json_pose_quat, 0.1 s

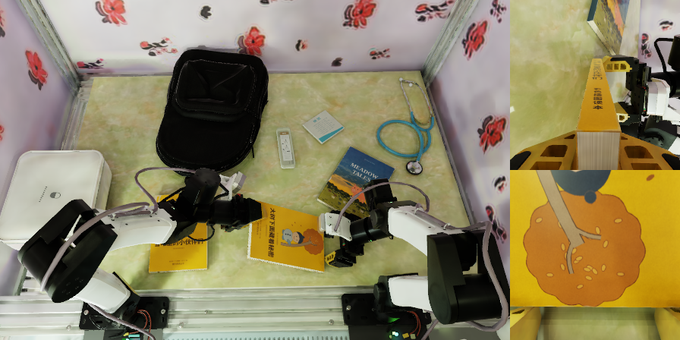R 163 -187 13, 4 63 -77, 100 -6 0, 76. L 203 -16 94, 10 -89 -45, -7 -46 89, 15. Camera -167 6 942, 51 -1 -86, -2 -100 0
{"right": {"position": [0.163, -0.187, 0.013], "rotation": [0.230, -0.687, -0.645, -0.245], "gripper": 0.076}, "left": {"position": [0.203, -0.016, 0.094], "rotation": [0.521, 0.851, -0.003, 0.062], "gripper": 0.015}}

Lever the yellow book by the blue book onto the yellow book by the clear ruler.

{"right": {"gripper": 0.075}, "left": {"position": [0.206, -0.014, 0.100], "rotation": [0.532, 0.844, -0.007, 0.072], "gripper": 0.000}}
